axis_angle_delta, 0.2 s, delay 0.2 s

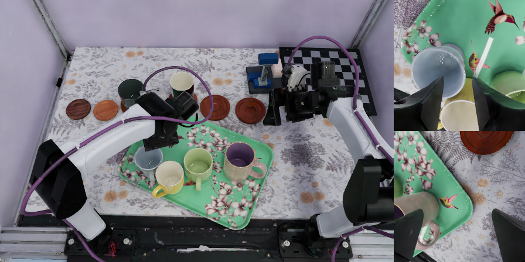R 337 -212 156, 43 50 -75, 41 -85 -33, 89. L 256 142 146, 42 29 -86, 35 -93 -14, 35. Camera -176 4 948, 51 3 -86, 1 -100 -2

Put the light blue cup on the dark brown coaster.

right position: 0.0 0.0 0.0; rotation: 0.32 -0.65 0.69 0.1
left position: -0.3 -0.7 -2.1; rotation: -0.90 -0.43 -0.02 1.1; gripper: 3.6
